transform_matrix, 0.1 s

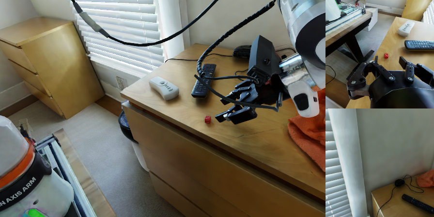R 467 -95 49, -42 68 -60, 85 52 0, 69. Camera 121 -394 435, 39 68 -62, 78 -60 -17
matrix: -0.309 0.854 -0.418 0.467 0.513 0.520 0.683 -0.095 0.800 -0.004 -0.599 0.049; gripper: 0.069

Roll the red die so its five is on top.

matrix: -0.312 0.859 -0.407 0.457 0.531 0.512 0.675 -0.082 0.788 -0.005 -0.616 0.032; gripper: 0.059
